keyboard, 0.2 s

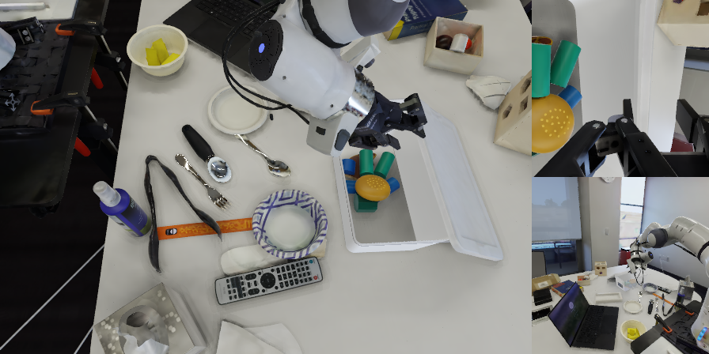R 260 521 345, 76 64 6, 64 -77 4, 44. Camera 689, 0 89 45, 100 0 0

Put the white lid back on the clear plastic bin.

> r1
